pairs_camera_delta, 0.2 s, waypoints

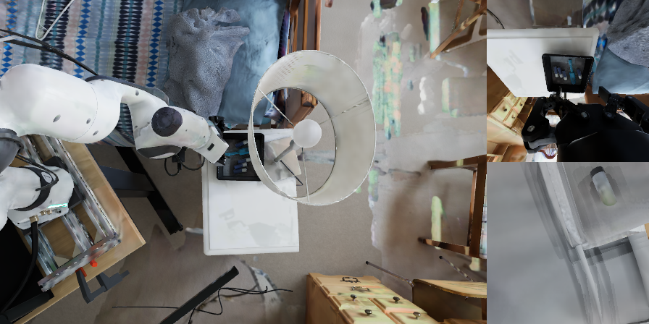R -53 -59 1005, 35 10 93, -2 -99 11, 88. Camera 1230, 0 -11 -99

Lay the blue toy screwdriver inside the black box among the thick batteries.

position x=+1 y=-2 z=+2 rotation rx=+0.1 ry=+0.1 rz=-0.1 grip=-1
